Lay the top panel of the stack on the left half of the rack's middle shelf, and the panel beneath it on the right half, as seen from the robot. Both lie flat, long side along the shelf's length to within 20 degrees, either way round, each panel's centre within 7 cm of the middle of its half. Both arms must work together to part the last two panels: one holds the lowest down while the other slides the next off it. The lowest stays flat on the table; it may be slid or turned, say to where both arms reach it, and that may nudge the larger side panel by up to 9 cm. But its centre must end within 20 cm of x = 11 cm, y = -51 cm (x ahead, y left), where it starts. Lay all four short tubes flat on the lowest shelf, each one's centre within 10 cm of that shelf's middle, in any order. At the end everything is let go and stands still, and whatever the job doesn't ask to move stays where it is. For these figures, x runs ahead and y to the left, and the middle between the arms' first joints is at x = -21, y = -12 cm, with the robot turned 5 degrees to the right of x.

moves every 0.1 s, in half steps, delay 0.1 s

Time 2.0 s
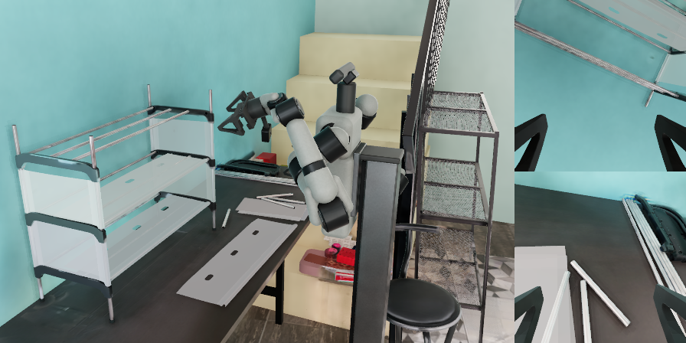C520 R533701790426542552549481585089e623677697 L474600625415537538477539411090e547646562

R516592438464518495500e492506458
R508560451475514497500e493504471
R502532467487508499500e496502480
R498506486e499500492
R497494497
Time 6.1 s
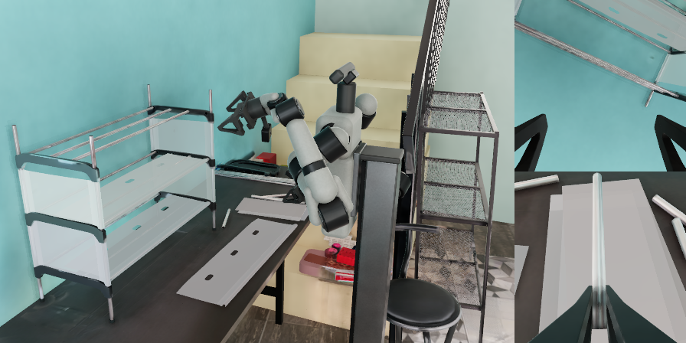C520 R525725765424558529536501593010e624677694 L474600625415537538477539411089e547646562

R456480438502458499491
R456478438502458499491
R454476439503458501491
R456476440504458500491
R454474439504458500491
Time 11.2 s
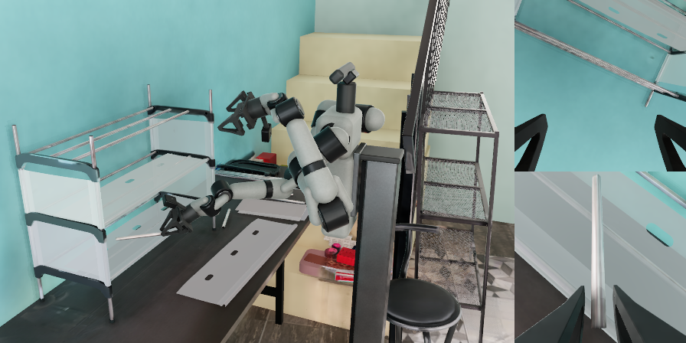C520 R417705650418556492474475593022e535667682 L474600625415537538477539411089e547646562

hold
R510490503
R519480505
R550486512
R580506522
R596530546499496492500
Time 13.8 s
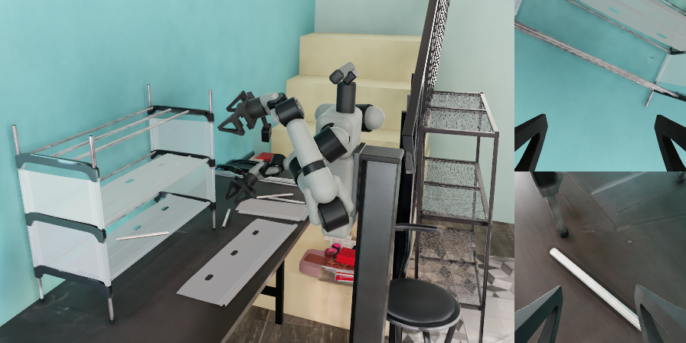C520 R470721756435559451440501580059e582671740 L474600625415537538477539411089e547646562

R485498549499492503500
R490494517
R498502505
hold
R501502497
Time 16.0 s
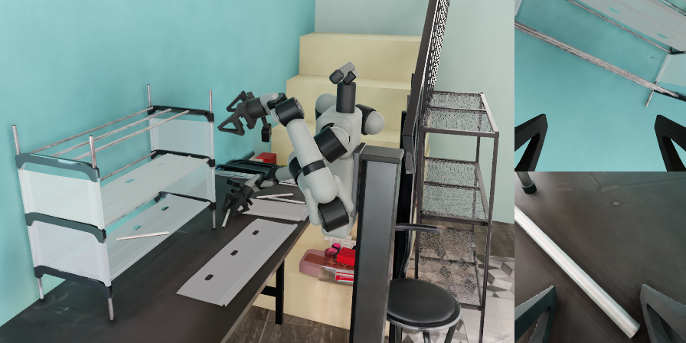C520 R466738762438558447436500576060e560667739 L474600625415537538477539411089e547646562

R500502500500500500460
R500500500500502500468
R502502499500502500484
R503502501500500500491
R501502502500500500491
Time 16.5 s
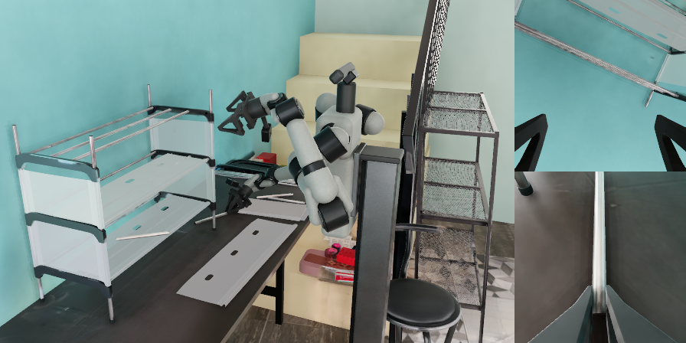C520 R465738762438558447435500576010e559666739 L474600625415537538477539411089e547646562

R499500503500500500491
hold
hold
hold
hold
R512488508498500501491
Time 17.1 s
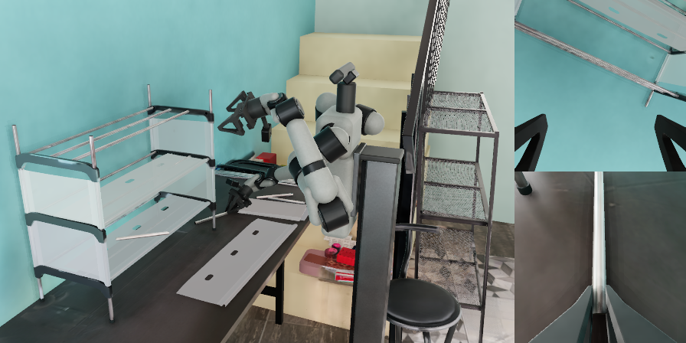C520 R465738763437558447436500576010e560666739 L474600625415537538477539411089e547646562

R522476517497500503491
R556464516497502503491
R587456517
R614470495501506497491
R622486477501508493491
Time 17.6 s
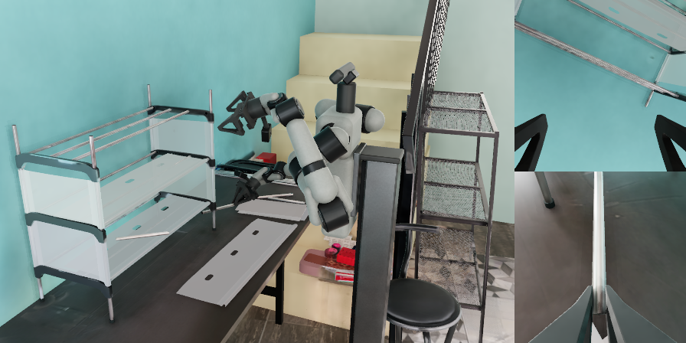C520 R475728765434554447437499578010e578670741 L474600625415537538477539411089e547646562

R625494456501506491491
R620490456501506493491
R586484435501508497491
R555480407500510500491
R506474381499510503491
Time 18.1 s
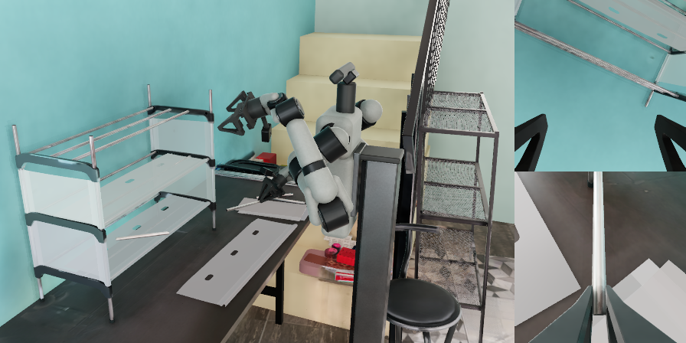C520 R501722756431557455444497583010e610670735 L474600625415537538477539411089e547646562

R474474381500514504491
R453466379501512508491
R453462383504514509491
R453464388504514509491
R455462387501514508491
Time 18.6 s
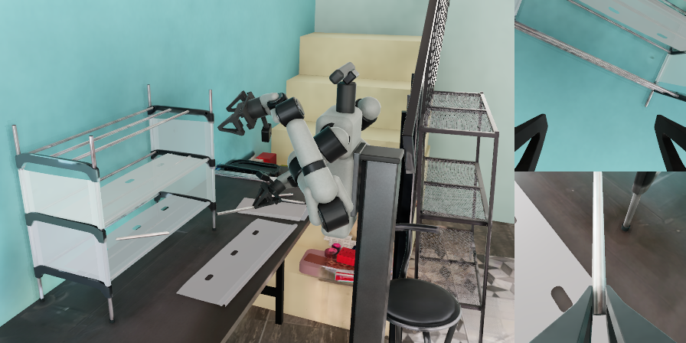C520 R494716726424555465455493589010e616673725 L474600625415537538477539411089e547646562

R452462392501514508491
R450454393506510510491e439490557
R450458397507510508491e431518506
R443458402508512510491
R427458404504514509491
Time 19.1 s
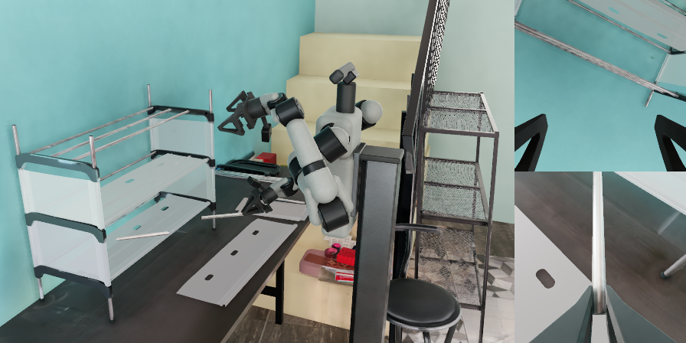C520 R483708696417551476466488593010e604675728 L474600625415537538477539411089e547646562

R419466410505512507491
R407466423505510507491
R403468429505508507491
R395476443506504504491
R393480444504502500491e394504424
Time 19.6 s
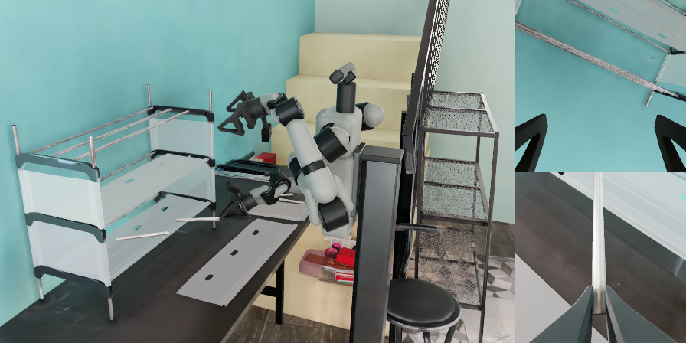C520 R462704675414549486474482595010e581684711 L474600625415537538477539411089e547646562

R388480452506502500491e396494423
R388478446503500501491
R389482450504500500491
R388478457504500500491
R409478466504500500491
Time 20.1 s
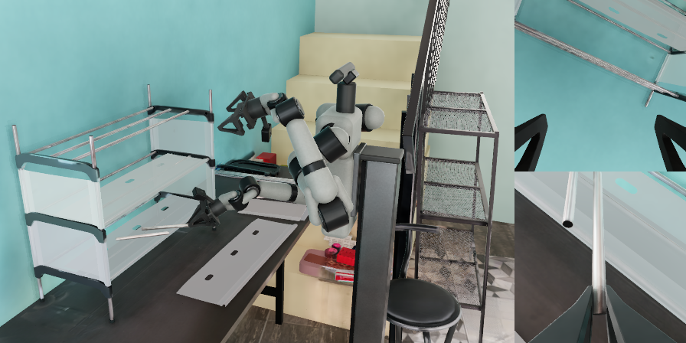C520 R436704663416553490474477594010e556680696 L474600625415537538477539411089e547646562

R429478473e440464457
R454492482502500499491e462476464
R471506486500500496491
R480508487500498496491
R480508493500498496491
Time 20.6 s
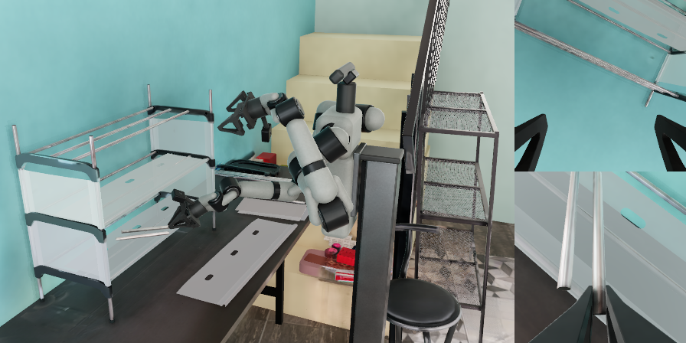C520 R422704658417555493474474593010e542673688 L474600625415537538477539411089e547646562

R485494495
R494492496
R499496498
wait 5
R500500500500500500514
R500500500500500500514
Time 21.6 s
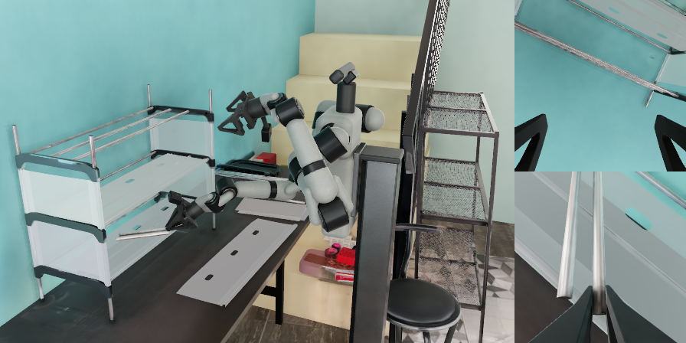C520 R420705658418556492473474593010e539671687 L474600625415537538477539411089e547646562

R500500500500500500512
hold
hold
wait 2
R510488503
R520478507
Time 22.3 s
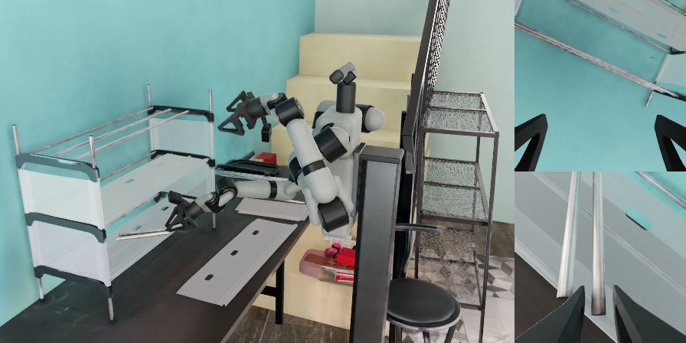C520 R420704658418556492474474593022e540672688 L474600625415537538477539411089e547646562

R551478514
R581500526
R600528550497500493500
R601538574492500490500
R591534593490502491508
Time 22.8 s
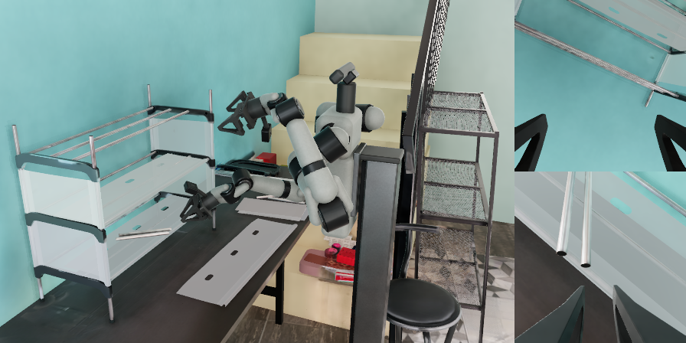C520 R435699665417555491474476593022e553679694 L474600625415537538477539411089e547646562

R586536601489502489508
R586536601489502489510
R587534599490500491506
R586534597490500491507
R586532597490500491505
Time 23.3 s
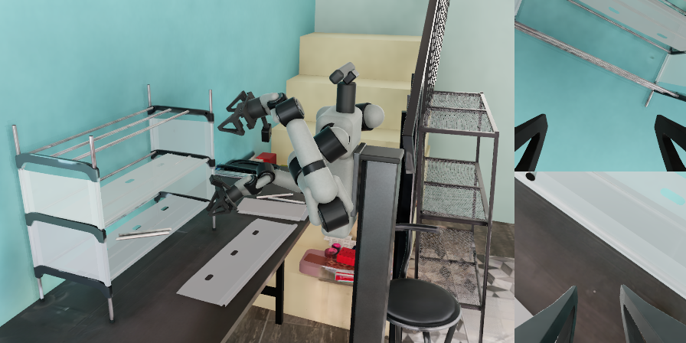C520 R455705691420559486474488596035e575685708 L474600625415537538477539411089e547646562

R583528594489500494506
R581526595491500495500
R581526595491500495505
R580522593492498497500
R576520592495498498500
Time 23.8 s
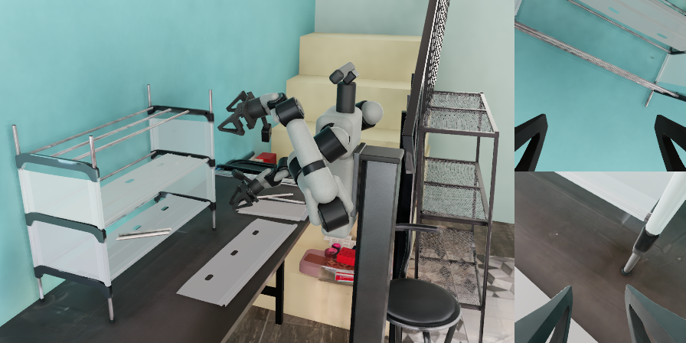C520 R475710719422560482476497597042e596683716 L474600625415537538477539411089e547646562

R576520592497500497500
R572518594e557478514
R570516593e551476514
R569520597497498499500
R571524603
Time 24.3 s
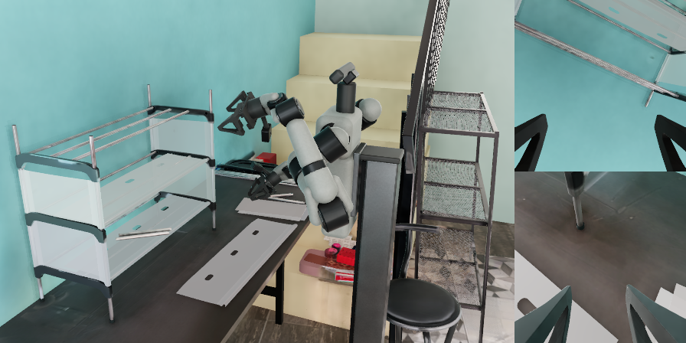C520 R492712745422560481476499597043e610679719 L474600625415537538477539411089e547646562

R572522598
R569518602500500500500
R567518602499502503500
R570518604
R568514606
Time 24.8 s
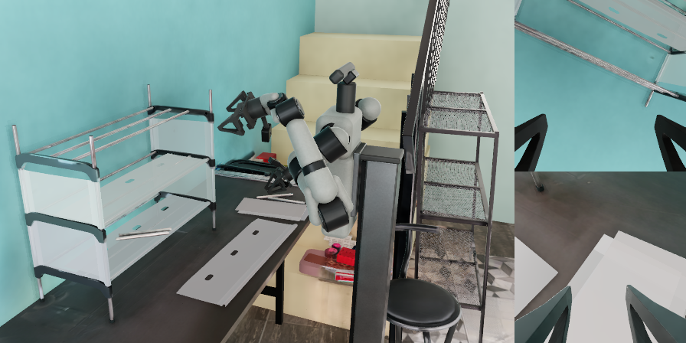C520 R512717775421559481477501597043e614675722 L474600625415537538477539411089e547646562

R567512607
R562506611
R562506611501500502500
R560504607
R557502604501502502500
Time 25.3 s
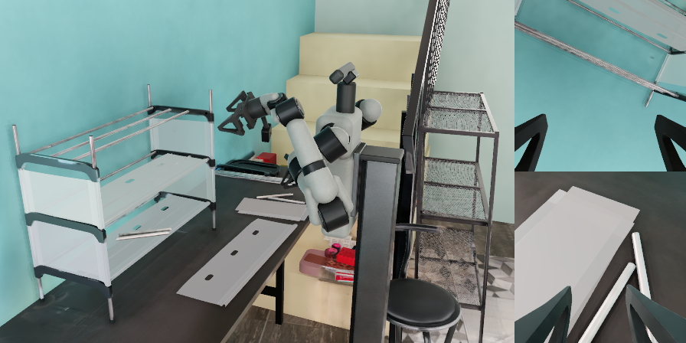C520 R528721799421558480477501597043e611672730 L474600625415537538477539411089e547646562

R539498575
R520498546
R505498517
R503500507
hold
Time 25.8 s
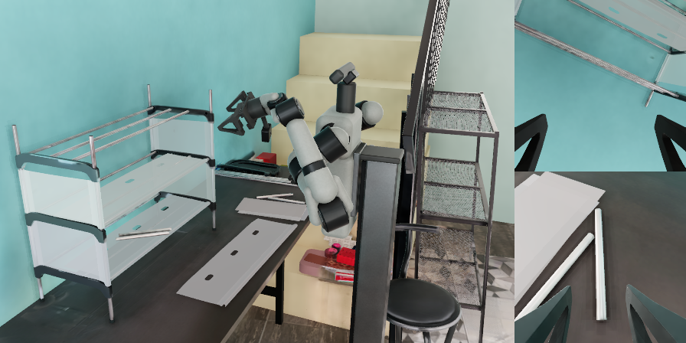C520 R535721813421558481478501597043e605668739 L474600625415537538477539411089e547646562

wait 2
R497512499501500502495
R496524500501500502495
R491546499
R484558502
R483556500
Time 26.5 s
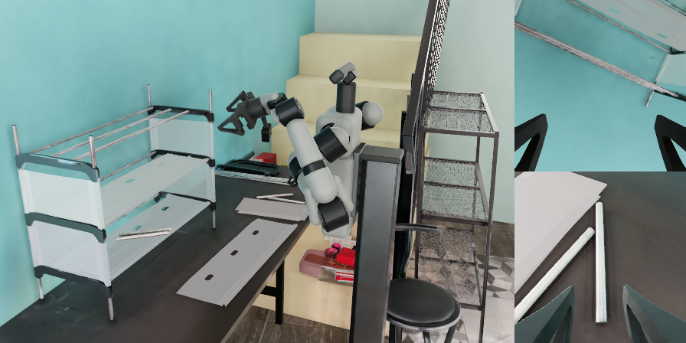C520 R534727813421557480476500597039e601667741 L474600625415537538477539411089e547646562

R483544500500500500500
R489528504
R489520504
R493516503
R496516500
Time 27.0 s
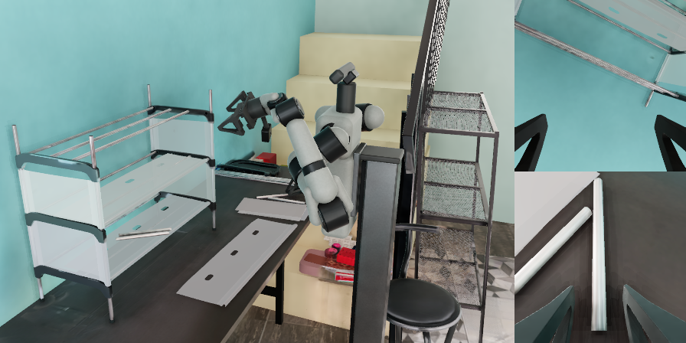C520 R532737813421558480476500597039e591666746 L474600625415537538477539411089e547646562

R496508500501500502462
R496504500500500500462
R497504497498500501478
R498504494498500501491
R496504495500500500491e507506495
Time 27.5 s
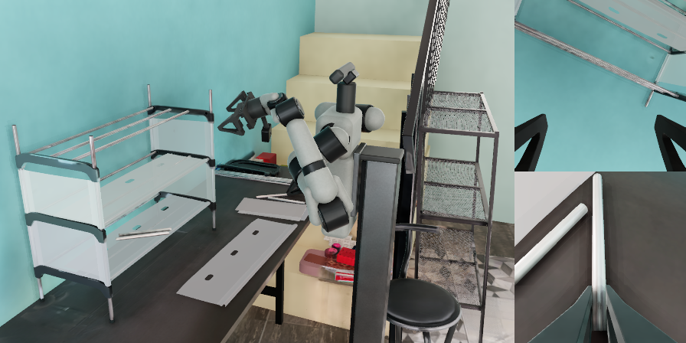C520 R532738814420557481477500597010e585664748 L474600625415537538477539411089e547646562

R497504497500500500491
R502504499
R503504497e507504495
hold
hold
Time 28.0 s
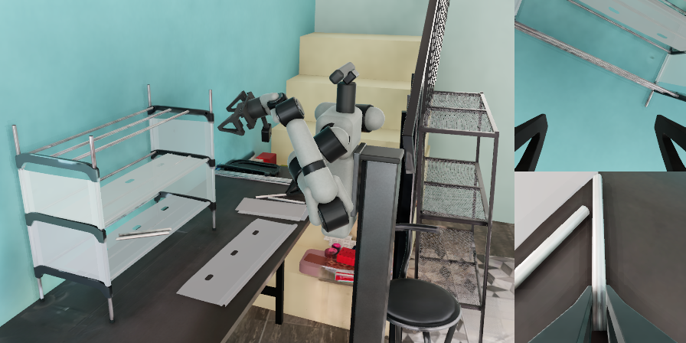C520 R532738813420557481476500597010e587664747 L474600625415537538477539411089e547646562

hold
R500484500
R500466500
R496448474
R500460478
R493456455501496502491
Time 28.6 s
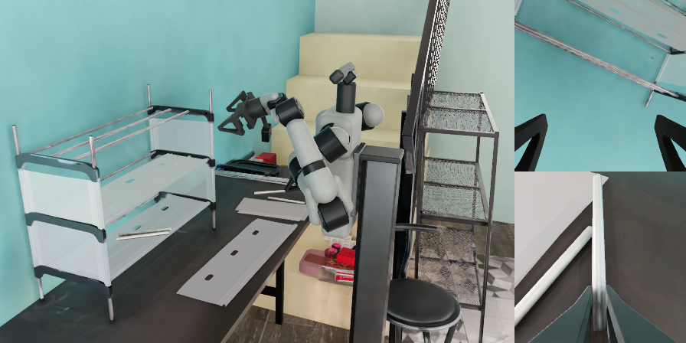C520 R530731810420556480477500597010e598669740 L474600625415537538477539411089e547646562

R481468421499498498491
R463472386502494499491
R460494367499494498491
R469496375
R467490380501498497491
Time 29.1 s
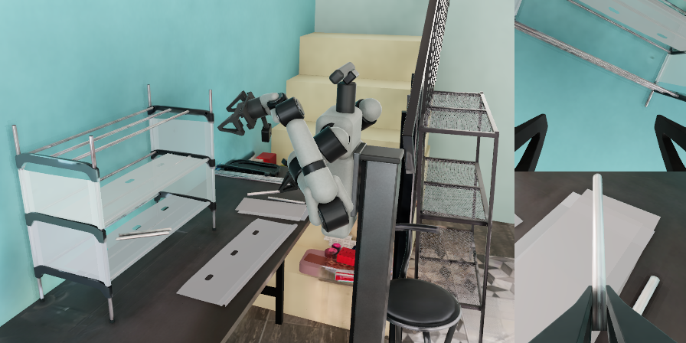C520 R522724786421557478473501596010e614673727 L474600625415537538477539411089e547646562

R460484380501496497491
R459488376501494497491
R458486375501494497491
R462486377
R458484379502496499491
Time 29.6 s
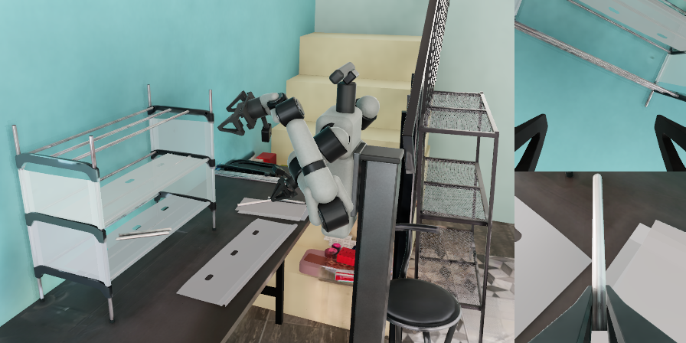C520 R512721755423560475470501595010e621674716 L474600625415537538477539411089e547646562

R453478383503496503491
R450474386504498505491
R444466393506500509491
R447468394509498507491
R439460395514498509491e400416674
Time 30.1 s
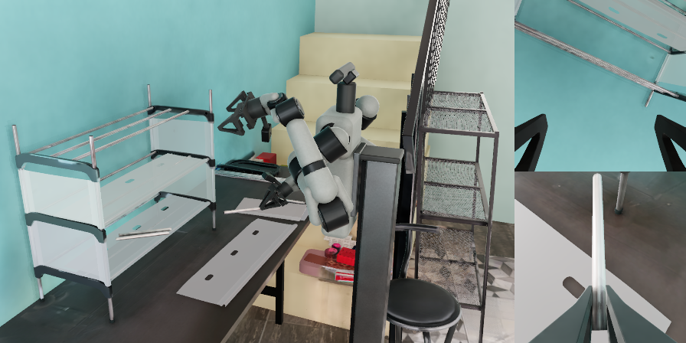C520 R499716725421556477472500596010e621670724 L474600625415537538477539411089e547646562

R438458400514498509491e409490563
R423446410515502516491
R417444411509506518491
R412452415506506515491
R406462421507504512491
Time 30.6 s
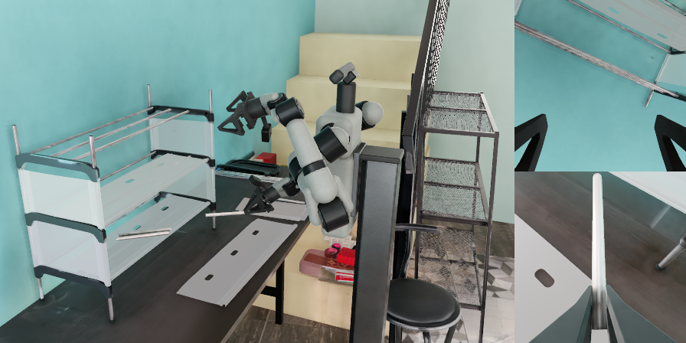C520 R484708697417552481472489595010e602671735 L474600625415537538477539411089e547646562

R397464431508504510491e406558421
R397468436507502508491e404548416
R393474442506502504491
R391480444505500502491
R384480454508500503491
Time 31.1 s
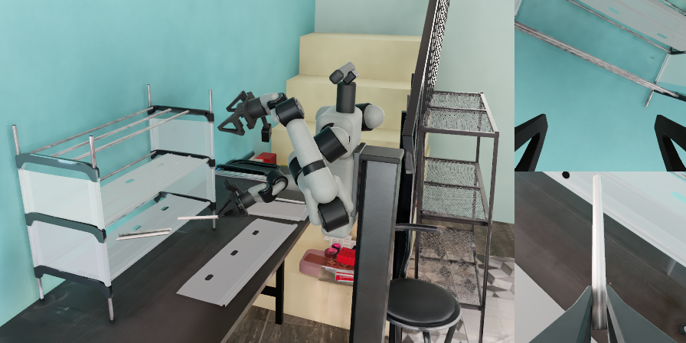C520 R460704680415550487474482595010e578682716 L474600625415537538477539411089e547646562

R386482453507500501491e396496423
R388482452506500500491e401488419
R387482450504502500491
R410490465506500500491
R429482479503500501491
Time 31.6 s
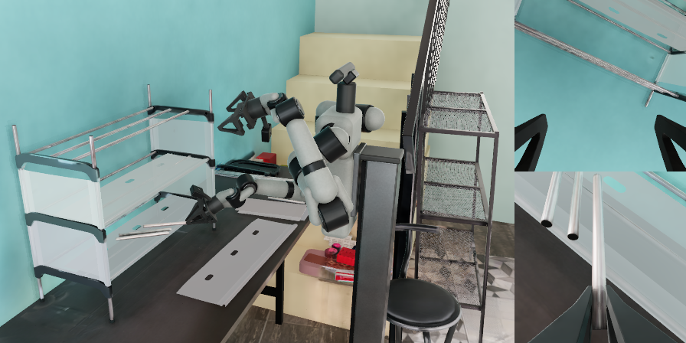C520 R434704668416553490474476594010e553679701 L474600625415537538477539411089e547646562

R450492488502500499491
R465504493503500497491e470484469
R476508494503500497491e481490473
R481506495500500496491
R490506496
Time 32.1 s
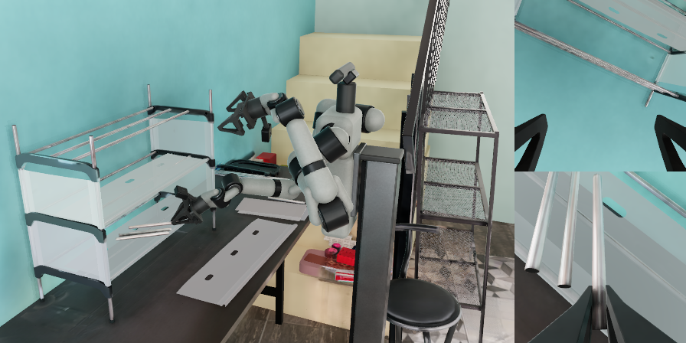C520 R424704665417555492474474593010e543674694 L474600625415537538477539411089e547646562

R493502503
R495496504
R497498503
R497498503
R497498503
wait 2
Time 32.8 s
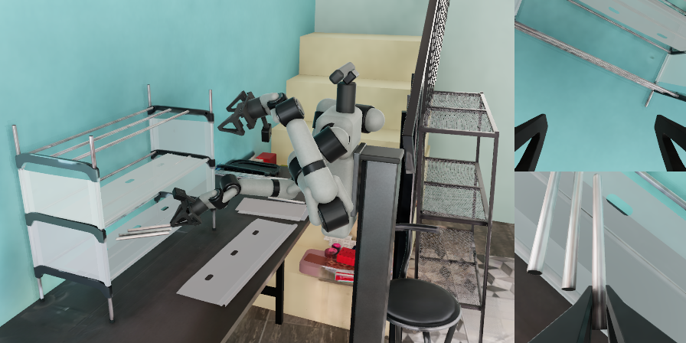C520 R423705665418556492473474593010e542673693 L474600625415537538477539411089e547646562

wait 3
R500500500500500500514
R500500500500500500514
R500500500500500500512
hold
hold
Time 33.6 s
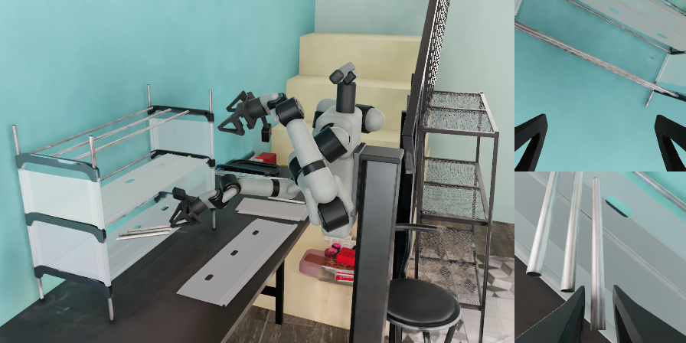C520 R423704665418556492473474593022e542673694 L474600625415537538477539411089e547646562

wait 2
R510490503
R519480505
R551482514
R580496517
R598522545496504495500
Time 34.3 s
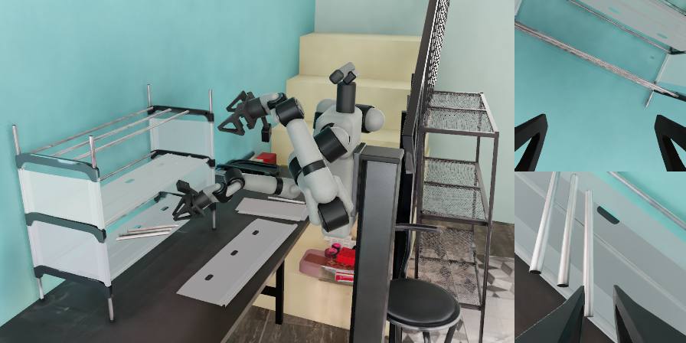C520 R428698667416554492474474593022e547676696 L474600625415537538477539411089e547646562

R601534565493508492500e601542531
R596536582489510489509
R590534591487510490509
R588536596486512491510
R590536589486512491506
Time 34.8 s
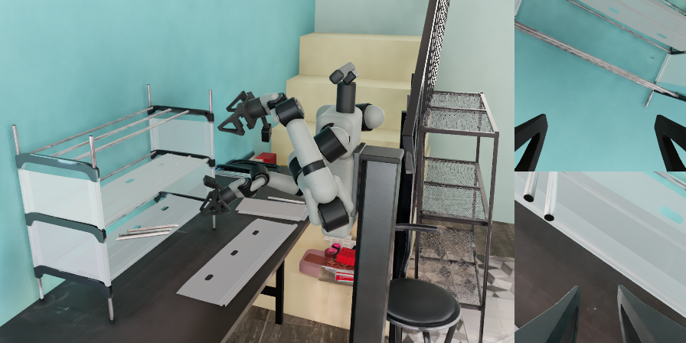C520 R449702687418556493481483597031e569684704 L474600625415537538477539411089e547646562

R591536586487510490507
R590530585488510492505
R590528585489512494506
R590528580489512494500
R590526578491512495500
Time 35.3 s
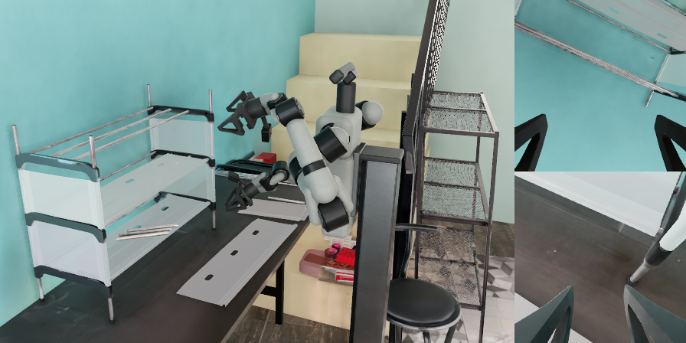C520 R470709712420560497492495600041e592685710 L474600625415537538477539411089e547646562

R589522576493512499500
R590520574494512500500e593426635
R594522585502510495500e587408637
R592520584502510495500
R593522577501512497500
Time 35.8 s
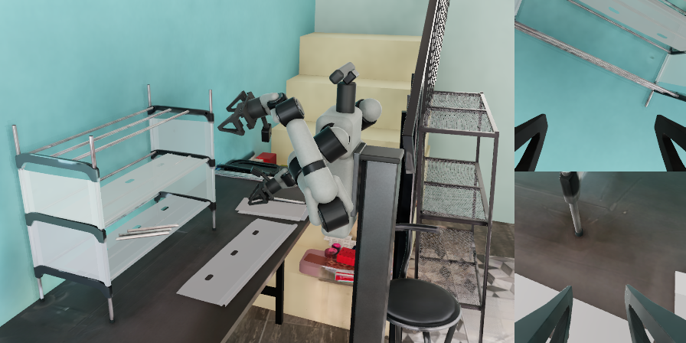C520 R492712736419559504505500600042e613673727 L474600625415537538477539411089e547646562

R597528571499512496500
R597528569497512497500
R595526570497514497500
R595528576497516497500
R594526579496516500500
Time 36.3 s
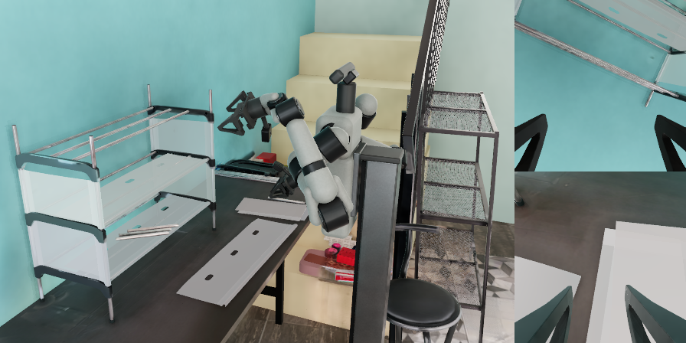C520 R513715757420559514515497599042e629665722 L474600625415537538477539411089e547646562

R599522592494522502500e485554361
R599520596496524501500e483528421
R590518585497520503500
R582514581499516503500
R580516576498514501500
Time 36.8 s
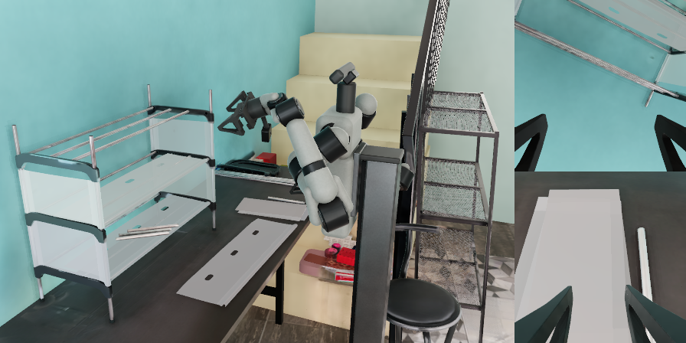C520 R537719780423558525530499595042e628674699 L474600625415537538477539411089e547646562

R555512551498510501500e474518484
R533504534499506503500e467524481
R512502514
R505500507
hold
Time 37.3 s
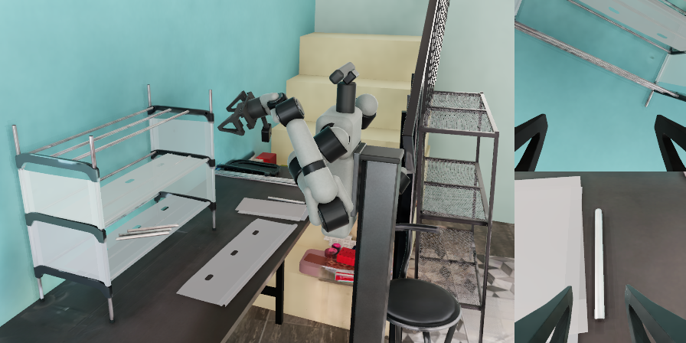C520 R548721790423557529536501593042e624676697 L474600625415537538477539411089e547646562

hold
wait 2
R496516501500502500480
R493528503499500498480
R486550503499500498490
R484562509e460526501
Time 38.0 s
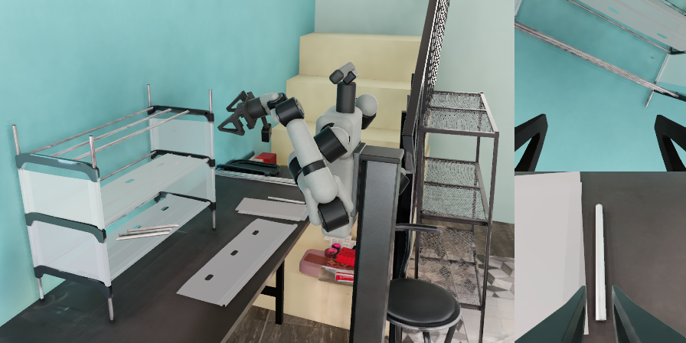C520 R547725790424558529536501593020e623677698 L474600625415537538477539411089e547646562

R485554506e457526494
R486532503
R492524501
R499524503
R502518506e479510496
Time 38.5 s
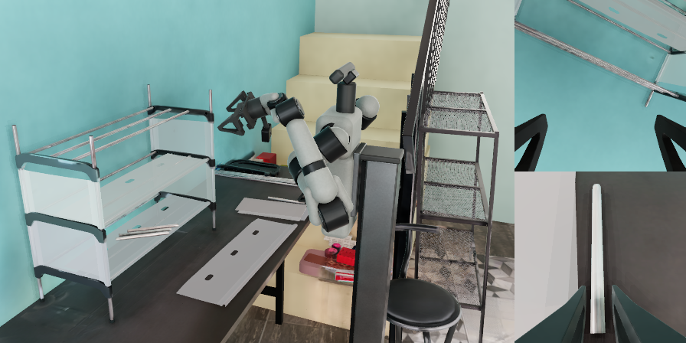C520 R545735792424558529536500593020e616681698 L474600625415537538477539411089e547646562

R503514507e474512495
R500508506
R504508505
R503506501500500500480
R500504500500500500480
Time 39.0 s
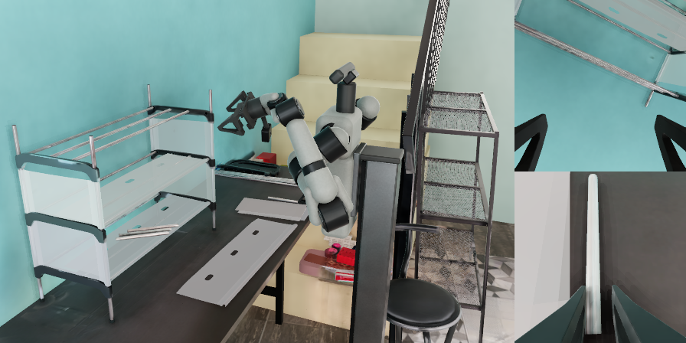C520 R545738793424557530536500593010e613682698 L474600625415537538477539411089e547646562

R502506499500500500491
R502504499500500500491
R501504497497500499491
R501504497
R501504497
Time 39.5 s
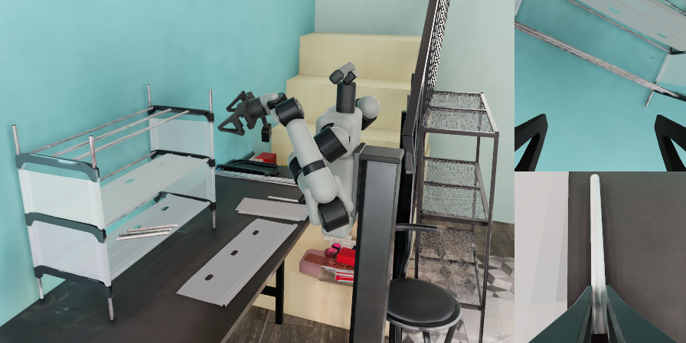C520 R545738793424557530536500593010e613682698 L474600625415537538477539411089e547646562

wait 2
R501486497
R500468500501500502491
R485440478503492503491
R469422456503486503491e508498467
R446442425501474502491e507498465
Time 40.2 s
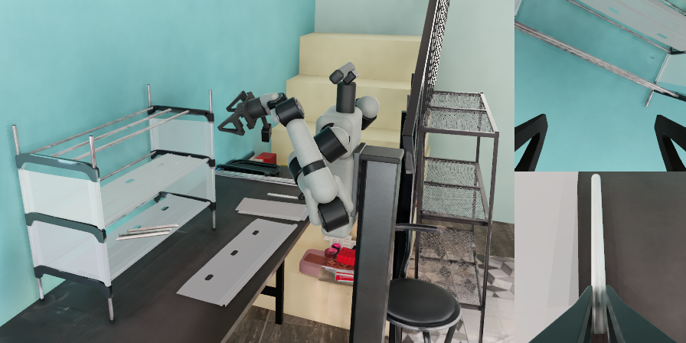C520 R543731790423558526532500595010e615682697 L474600625415537538477539411089e547646562

R437472407502468499491
R429486393499464498491
R431482392501464497491
R430478396503464497491
R427478394501462497491e511496511
